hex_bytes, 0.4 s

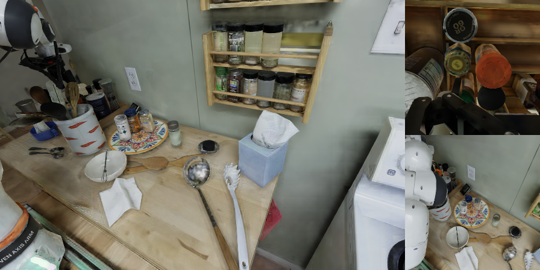R -686 347 915, -1 100 3, -89 -2 46, 88. Camera 525, -5 59 81, 100 8 0

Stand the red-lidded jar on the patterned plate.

7F97FA8077FA80A804000
